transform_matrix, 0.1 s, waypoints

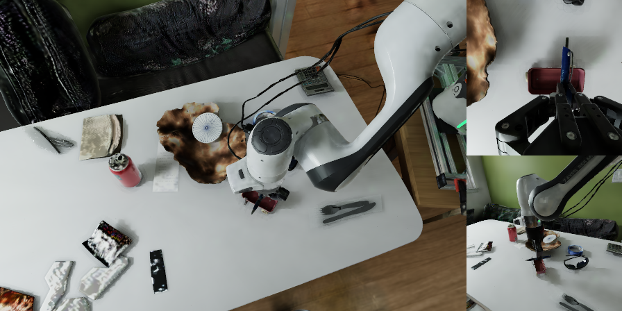R 614 329 91, -4 -8 -100, -90 44 0, 10. Camera 674 623 881, 3 -46 -89, -100 -7 0
matrix: -0.441 -0.897 -0.040 0.614 -0.893 0.442 -0.079 0.329 0.088 0.001 -0.996 0.091; gripper: 0.010

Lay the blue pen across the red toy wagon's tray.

matrix: -0.439 -0.898 -0.044 0.614 -0.894 0.441 -0.080 0.329 0.091 0.004 -0.996 0.079; gripper: 0.000
